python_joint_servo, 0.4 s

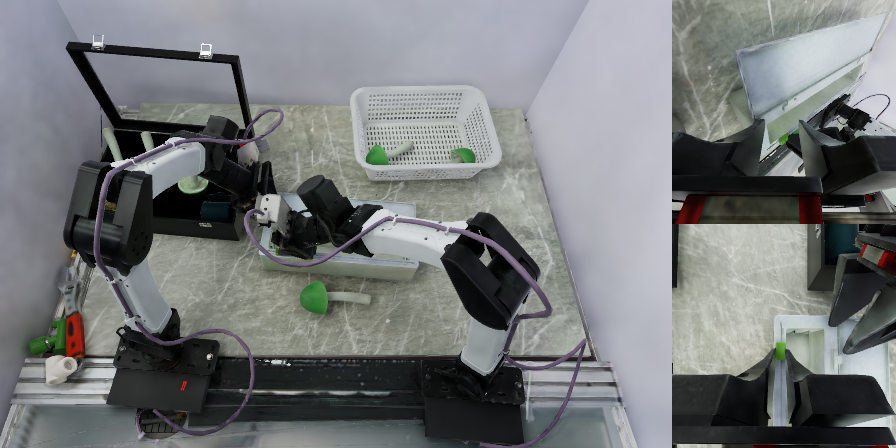R joints 54 103 64 -3 -26 -27, 220 99 100, 4 79 -61, 100 0 6, 12. L joints -10 102 67 -41 40 -18, 301 130 102, 8 -67 -74, 2 -74 67, 43. Camera -191 -28 939, 50 2 -87, 8 -100 2
right.servo_j([0.945, 1.802, 1.110, -0.059, -0.449, -0.465])
right.gripper.move(0.012)
left.servo_j([-0.180, 1.773, 1.166, -0.708, 0.697, -0.319])
left.gripper.move(0.043)

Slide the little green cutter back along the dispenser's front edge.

right.servo_j([0.975, 1.884, 1.189, -0.005, -0.455, -0.436])
right.gripper.move(0.000)
left.servo_j([-0.182, 1.782, 1.150, -0.705, 0.646, -0.305])
left.gripper.move(0.045)
